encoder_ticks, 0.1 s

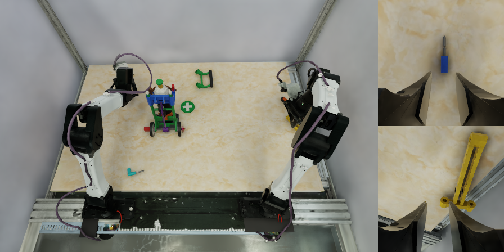R joints -23 112 95 -70 -9 -52, 331 -457 98, 10 14 -98, 47 -88 -8, 31. L joints -9 116 78 -2 -22 -17, 533 284 72, 76 26 -59, 32 -95 -1, 36. Camera -158 -46 946, 49 4 -87, 1 -100 -4
1782,3323,3129,1247,1941,1452,31,1951,3367,2939,2030,1800,1859,36

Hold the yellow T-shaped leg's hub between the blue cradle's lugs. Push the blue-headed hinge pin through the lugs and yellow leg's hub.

1754,3357,3166,1217,2013,1478,31,1950,3369,2938,2030,1800,1860,36
